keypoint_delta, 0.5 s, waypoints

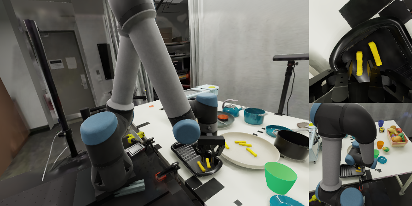R 183 444 464, 0 100 -1, -98 0 22, 30. Camera 478, -4 30 95, 99 14 0

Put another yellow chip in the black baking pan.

R509470507505500500497500502
